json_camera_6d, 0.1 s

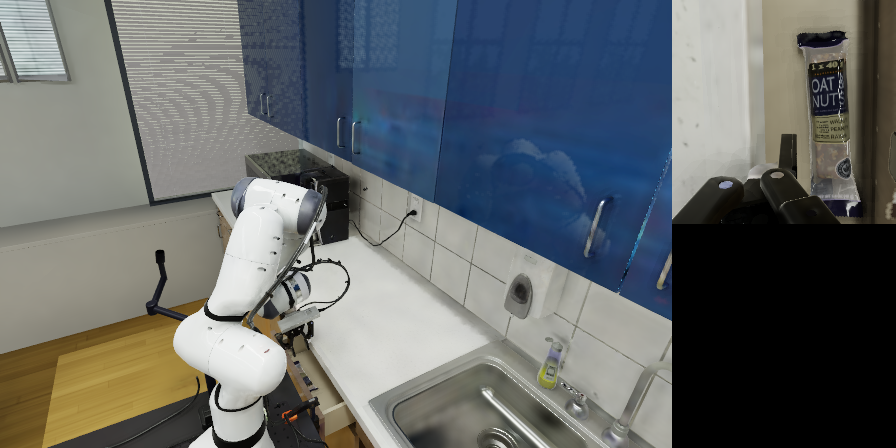R -124 441 1317, 22 93 29, -87 32 -36, 48. Camera 941, 0 -91 -42
{"arm": {"position": [-0.124, 0.441, 1.317], "rotation": [0.432, 0.177, -0.884, -0.874, 0.322, -0.363], "gripper": 0.048}}

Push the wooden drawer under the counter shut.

{"arm": {"position": [-0.151, 0.438, 1.312], "rotation": [0.402, 0.136, -0.906, -0.861, 0.393, -0.323], "gripper": 0.031}}
